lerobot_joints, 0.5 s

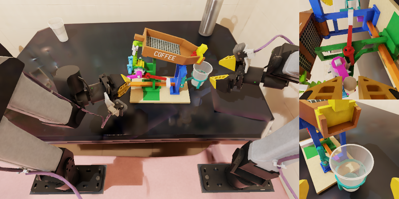R joints -27 91 46 -25 -71 -68, 325 -236 139, 52 80 -30, 84 -55 -1, 92. L joints -7 88 12 60 52 107, 282 84 122, 49 -86 -16, 1 18 -98, 13. Camera -81 11 547, 57 -1 -82, -1 -100 0
{"right_j1.pos": -26.6, "right_j2.pos": 90.7, "right_j3.pos": 46.1, "right_j4.pos": -24.8, "right_j5.pos": -71.5, "right_j6.pos": -67.8, "right_grip.pos": 99, "left_j1.pos": -6.9, "left_j2.pos": 87.6, "left_j3.pos": 12.4, "left_j4.pos": 60.3, "left_j5.pos": 52.2, "left_j6.pos": 107.5, "left_grip.pos": 14}

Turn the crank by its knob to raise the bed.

{"right_j1.pos": -26.6, "right_j2.pos": 90.7, "right_j3.pos": 46.1, "right_j4.pos": -24.8, "right_j5.pos": -71.5, "right_j6.pos": -67.8, "right_grip.pos": 99, "left_j1.pos": -6.5, "left_j2.pos": 81.1, "left_j3.pos": 14.3, "left_j4.pos": 50.2, "left_j5.pos": 52.6, "left_j6.pos": 107.4, "left_grip.pos": 0}
